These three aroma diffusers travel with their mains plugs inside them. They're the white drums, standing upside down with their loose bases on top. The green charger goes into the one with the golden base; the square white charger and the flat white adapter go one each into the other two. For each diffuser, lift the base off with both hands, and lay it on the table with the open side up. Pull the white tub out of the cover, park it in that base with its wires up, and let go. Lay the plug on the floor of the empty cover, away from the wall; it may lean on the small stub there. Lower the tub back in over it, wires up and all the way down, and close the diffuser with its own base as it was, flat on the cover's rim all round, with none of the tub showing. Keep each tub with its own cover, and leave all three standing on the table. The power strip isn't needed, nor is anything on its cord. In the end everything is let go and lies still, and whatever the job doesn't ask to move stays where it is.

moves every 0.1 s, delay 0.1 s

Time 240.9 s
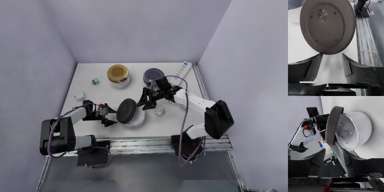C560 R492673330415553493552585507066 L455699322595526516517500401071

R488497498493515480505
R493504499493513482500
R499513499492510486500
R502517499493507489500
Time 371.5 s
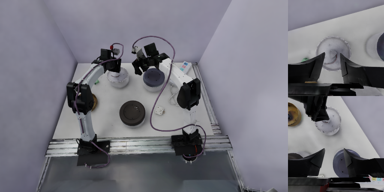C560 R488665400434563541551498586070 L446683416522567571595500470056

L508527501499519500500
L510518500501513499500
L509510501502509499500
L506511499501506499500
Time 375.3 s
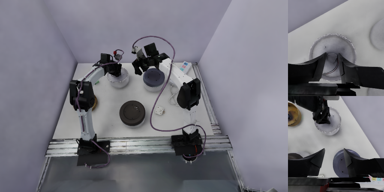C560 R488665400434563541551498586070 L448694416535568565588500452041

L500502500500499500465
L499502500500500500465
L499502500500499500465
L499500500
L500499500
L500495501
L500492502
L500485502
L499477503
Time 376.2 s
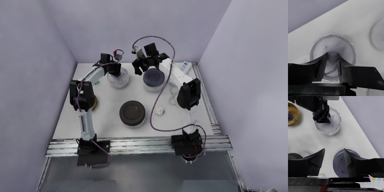C560 R488665400434563541551498586070 L448694417535568565588500452036

L499465503
L499453503
L499446502
L499444500
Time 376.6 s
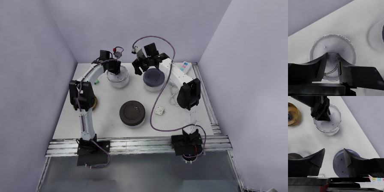C560 R488665400434563541551498586070 L448687418535568564588500452036

L499447497
L499450495
L498452494
L496454491497499500490
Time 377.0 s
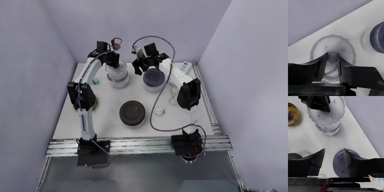C560 R488665400434563541551498586070 L448671419535566566588501452036

L487457482497497500490
L479460472497496500490
L463469457496492499490
L448463447498489499490
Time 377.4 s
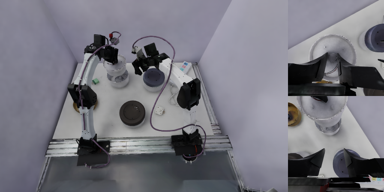C560 R488665400434563541551498586070 L446663418535568565588500453036

L437458439502485498490
L434452442507483498490
L437464444509482499490
L440478448509482500490
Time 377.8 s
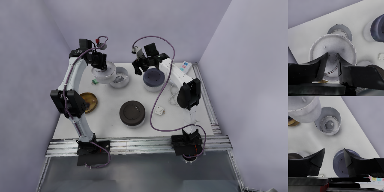C560 R488665400434563541551498586070 L428660398526573563594496466036

L442494450509481500490
L442501451508481501490
L442505453509479502490
L443506455510479503490
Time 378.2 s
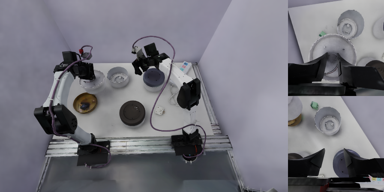C560 R488665400434563541551498586070 L410665378514573567599496485036

L448510460510479504490
L452515463509480504490
L462512474508484504490
L470509482508487504490
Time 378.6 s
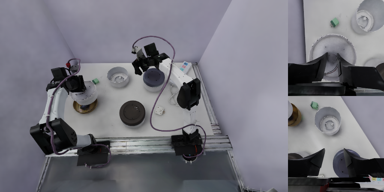C560 R488665400434563541551498586070 L396674362498573569600497506036

L480504494508492504490
L488502501508495504490
L492501505508497503490
L494501506507498503490
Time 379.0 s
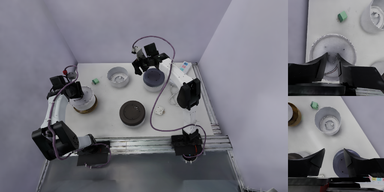C560 R488665400434563541551498586070 L391681357492572569599498513036

L494498506507498503490
L494495506506498503490
L494492506506498503490
L494490505506498502490
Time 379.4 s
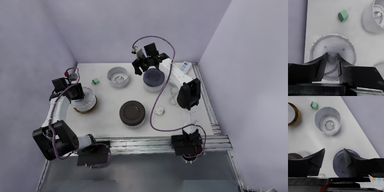C560 R488665400434563541551498586070 L391684358491571570599499513036

L495491504505498502490
L495491503504498502490
L496491503504498502490
L496491502504498502490
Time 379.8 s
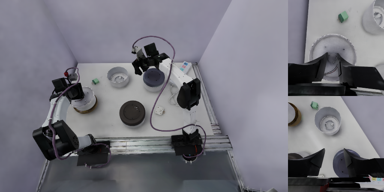C560 R488665400434563541551498586070 L390684358491570570599499514036

L496491502504498502490
L497492501503499501490
L498494501
L499497501
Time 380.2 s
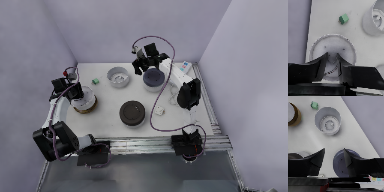C560 R488665400434563541551498586070 L390682359489568572599500515036

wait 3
L500500501
L500502501
L500505501
L499509501
L500515500
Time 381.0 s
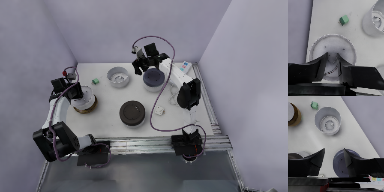C560 R488665400434563541551498586070 L389682359488568573599500515036

L500519499
L500522499
L500522500
L499523501
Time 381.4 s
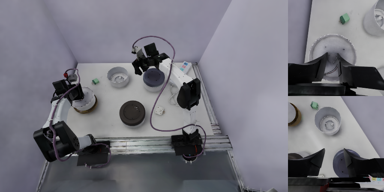C560 R488665400434563541551498586070 L389686358488567573599500516036

L500524501
L500523501
L500521501
L500517501
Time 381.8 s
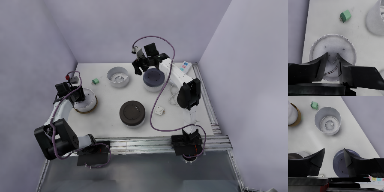C560 R488665400434563541551498586070 L389690359488567573599500516036

L500518500
L501514499
L500509500
L500508499499501500520
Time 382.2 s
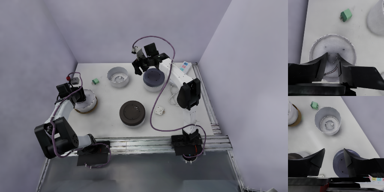C560 R488665400434563541551498586070 L389693359488567573599500516036

L501508499498501500520
L501509498498501500520
L502511495496501499500
L503513493495501498500
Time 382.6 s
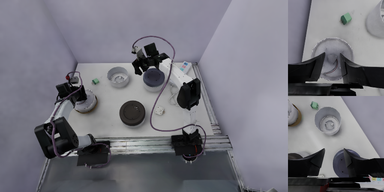C560 R488665400434563541551498586070 L388692360487564575599501516055

L503512493495501498500
L503509494496501499500
L503503495497501499500
L503498496
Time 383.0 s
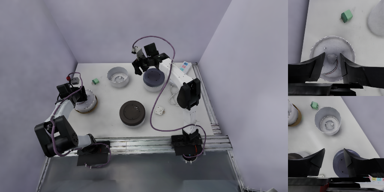C560 R488665400434563541551498586070 L388694360488566574599500516055

L503494496
L502490498
L501488500
L500486503
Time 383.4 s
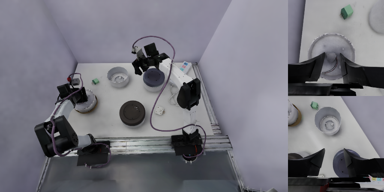C560 R488665400434563541551498586070 L389695358489569571599499516055

L499485504503500501500
L499485505503500501500
L499485505503500501500
L499485505503500501500
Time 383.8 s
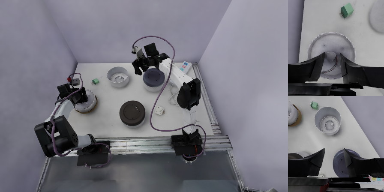C560 R488665400434563541551498586070 L389695358489570571599499516055

L499486504503500501500
L500490503
L501497501
hold
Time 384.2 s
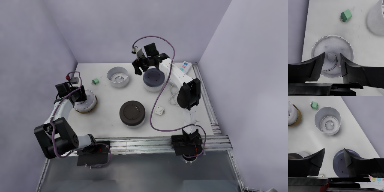C560 R488665400434563541551498586070 L389691359488567573599500516055

L501502500
hold
hold
L500496500
L500491500
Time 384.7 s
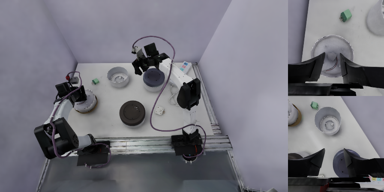C560 R488665400434563541551498586070 L389691359488568573599500516055

L500480504499503501500
L501471508499505501500
L504469522496514502500
L508475533493522503500
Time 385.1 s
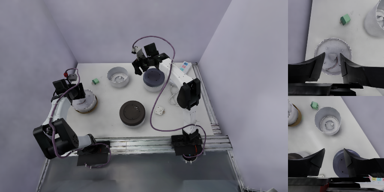C560 R488665400434563541551498586070 L388684361488567574599501515055

L514489548487532504505
L520501554483540504505
L523512555482544503506
L524521552483546502500
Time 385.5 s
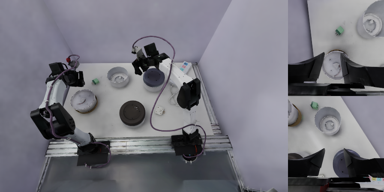C560 R488665400434563541551498586070 L388675380504571570599506488060

L524534543484545501505
L525543537485544499500
L524547524487540498500
L522546514489535498500
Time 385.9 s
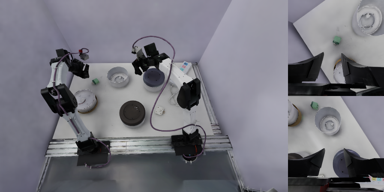C560 R488665400434563541551498586070 L390682401526579556586507450065

L519535499491526497500
L516523494493519497500
L514512491495512496500
L512506492497508496500
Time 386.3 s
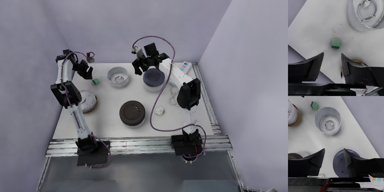C560 R488665400434563541551498586070 L392691405536583543573503432065

L512507492497506496500
L511508493497505496500
L510508493496504496500
L510508493496503496500
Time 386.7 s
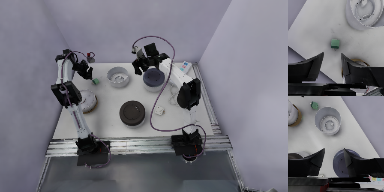C560 R488665400434563541551498586070 L393691405538582542570503429065

L509508494497503497500
L507506497498502498500
L504505498
L501504498
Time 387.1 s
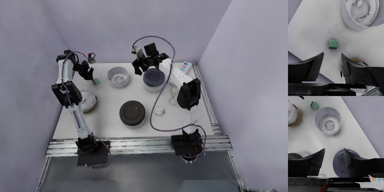C560 R488665400434563541551498586070 L395692404541582539568500427065

L499504498
L499503499
L498502499
L498500500
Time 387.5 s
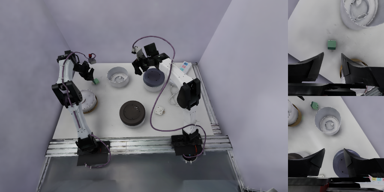C560 R488665400434563541551498586070 L396693403542582538568499427065

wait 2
L498499501
L498499501
L499499501
L499499501
hold
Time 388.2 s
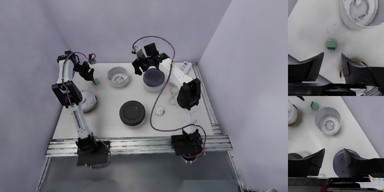C560 R488665400434563541551498586070 L396693403542582538568498427065

L498498502
L499498502
L499498502
L499498502
L499498501
L499498501
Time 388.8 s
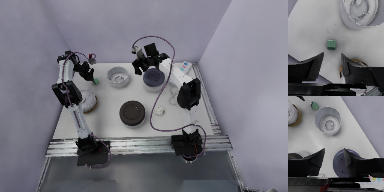C560 R488665400434563541551498586070 L396693403542582538568499427065

L499498501
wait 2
L501501502
L502504504
L504514510
L506525515
L508533516
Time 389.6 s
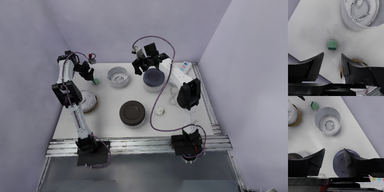C560 R488665400434563541551498586070 L396694404542582539568500427065

L509537515
L506533510
L503529506
L501527503
